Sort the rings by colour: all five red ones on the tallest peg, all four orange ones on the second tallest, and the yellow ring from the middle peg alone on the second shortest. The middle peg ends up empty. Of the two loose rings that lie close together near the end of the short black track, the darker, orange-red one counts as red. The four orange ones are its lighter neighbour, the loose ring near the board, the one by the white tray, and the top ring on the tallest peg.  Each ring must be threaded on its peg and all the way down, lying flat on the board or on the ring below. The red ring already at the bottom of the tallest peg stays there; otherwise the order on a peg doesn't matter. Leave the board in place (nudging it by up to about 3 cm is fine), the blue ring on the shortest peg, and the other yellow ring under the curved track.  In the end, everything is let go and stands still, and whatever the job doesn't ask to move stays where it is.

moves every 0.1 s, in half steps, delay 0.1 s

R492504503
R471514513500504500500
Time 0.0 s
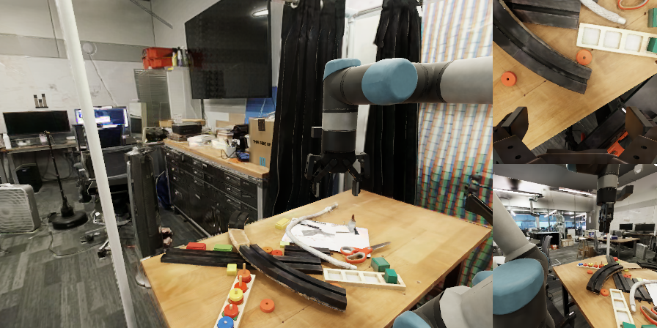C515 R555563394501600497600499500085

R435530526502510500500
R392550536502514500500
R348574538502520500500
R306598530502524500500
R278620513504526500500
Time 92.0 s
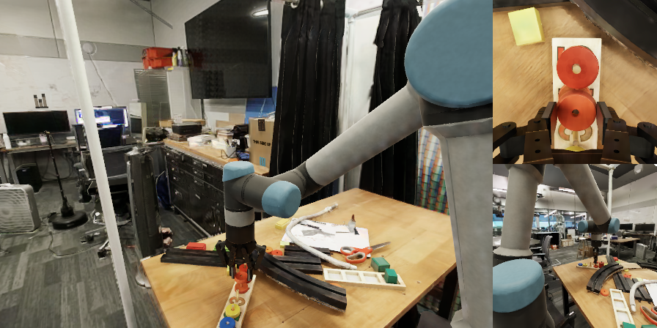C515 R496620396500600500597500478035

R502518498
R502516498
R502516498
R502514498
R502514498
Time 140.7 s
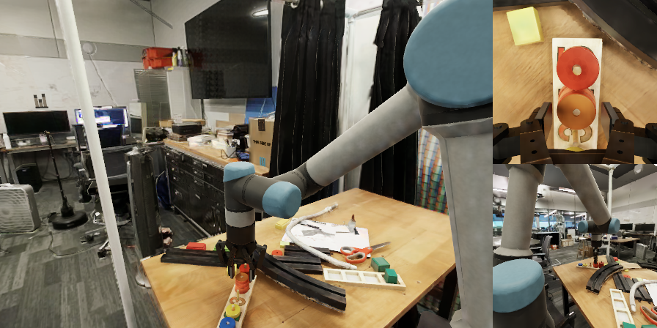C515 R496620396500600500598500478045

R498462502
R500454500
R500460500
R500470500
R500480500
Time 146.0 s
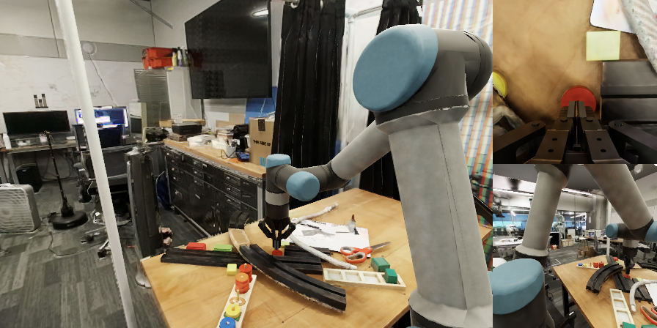C515 R525625439500600501598501483001

R505514494
R503514494
R502514496
R502514496
R502514496
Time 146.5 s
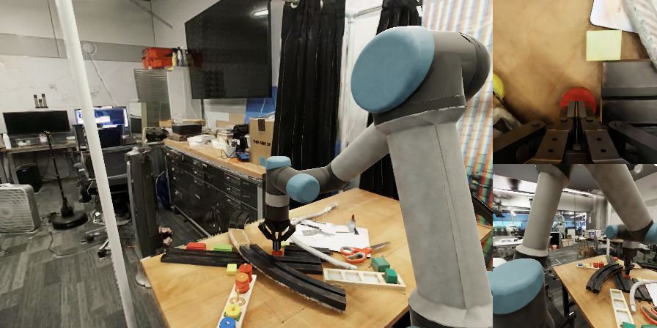C515 R525627439500600501598501483001

R502512496
R503512494
R503512494
R505512494
R502512496
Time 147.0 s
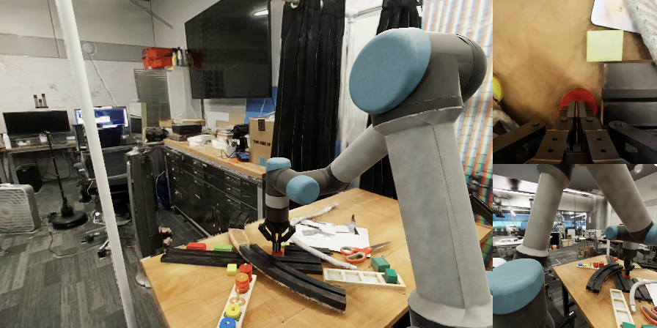C515 R525628439500600501598501483001

R502510496
R502508496
R502508496
R503506494
R502506496
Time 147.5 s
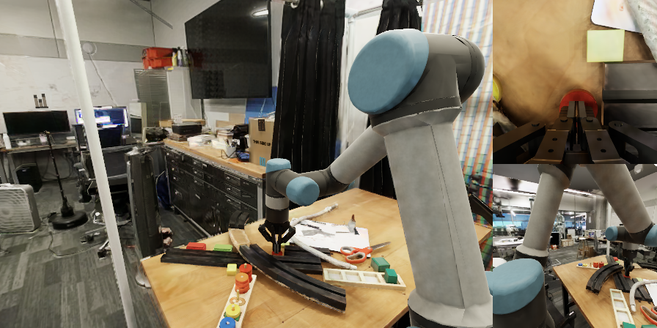C515 R525629439500600500598500483001

R502504496
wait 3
R502504498
R502504498
R502504498
R502502498
hold
R502502498
R502502498
R502502498
R502502498
R502502498
R502502498
R502502498
R502502498
R502502498
hold
R500502500
R498502502
R497502506
R495502510
R493502511
R491502513
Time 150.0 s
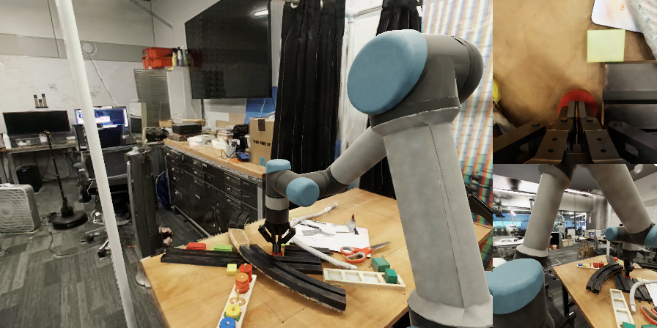C515 R524629440500600501598500483001

R489502513
R491502511
R491502511
R491502509
R491502509
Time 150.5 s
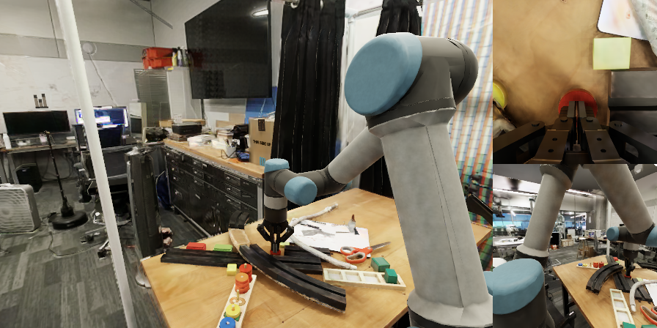C515 R523629441500600500598500483001

R491502509
R491502509
R491502507
R491502507
R491502507
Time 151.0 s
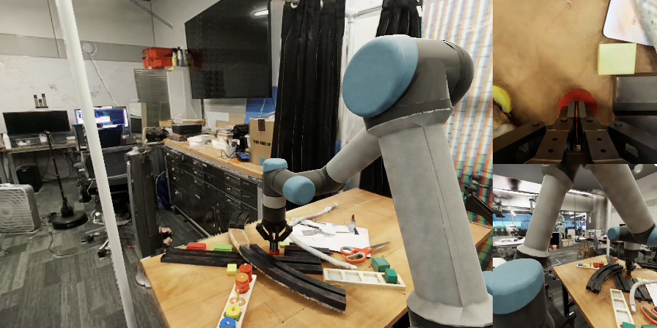C515 R522629443500600500598500483001

R491502507
R493502507
R493502507
R493502505
R493502505
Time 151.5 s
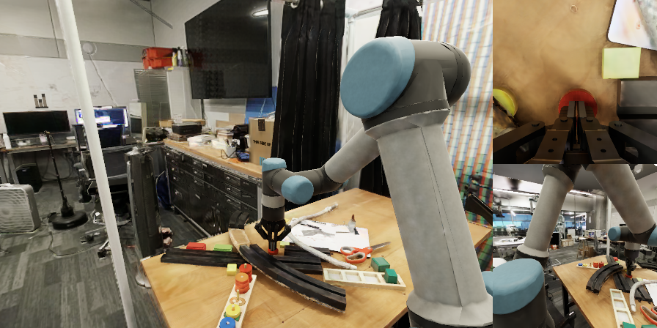C515 R522629444500600500598500483001

R493502505
R493502505
R493502505
R493502505
R494502503
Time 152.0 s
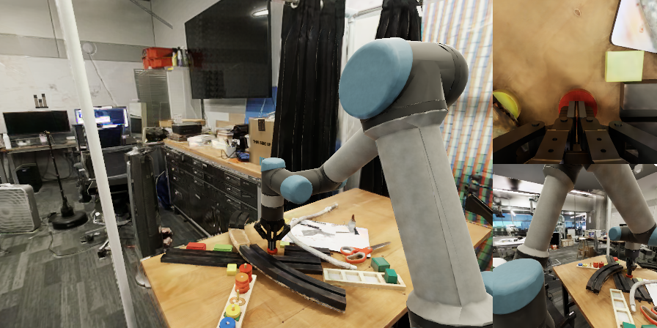C515 R521629445500600500598500483001

R496502504
R496502502
hold
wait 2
R498496500498500500540
R498492500498500500540
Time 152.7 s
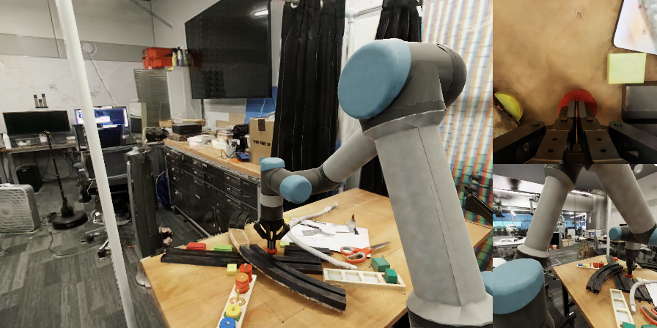C515 R521629445500600500598500483001

R500490498498500500540
R502490498500500500540
R502492498500500500539
R502492502500500500523
R502494502502500500508
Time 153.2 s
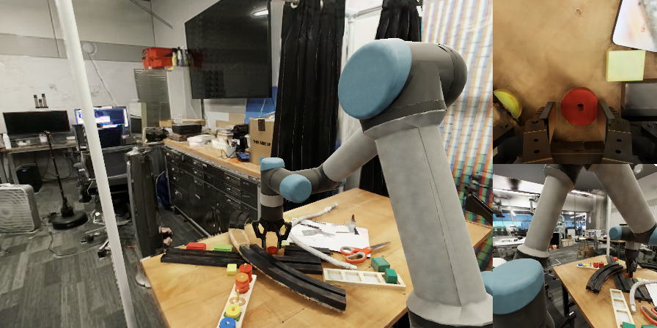C515 R521629444500600499598500483041

R502494502
R500496504
R500498504
R500498504
R500500504
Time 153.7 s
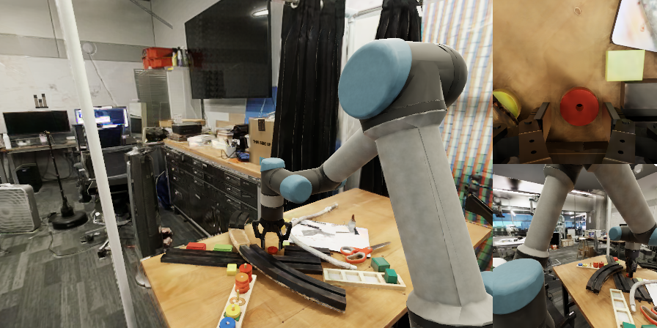C515 R521629444500600500598500483046

R500502502
R500504502
R500506502
R500506502
R500506502
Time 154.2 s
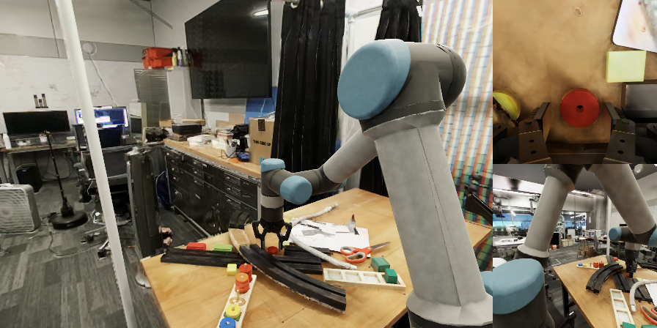C515 R521630444500600500598500483046

R500506502
R500504502
hold
hold
hold
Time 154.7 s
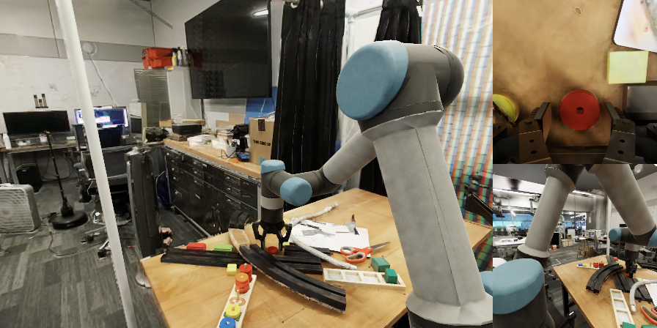C515 R521631444500600500598500483046

hold
R500500502500500500460
R500500502500500500460
R500500502500500500460
hold
R500498502500500500462
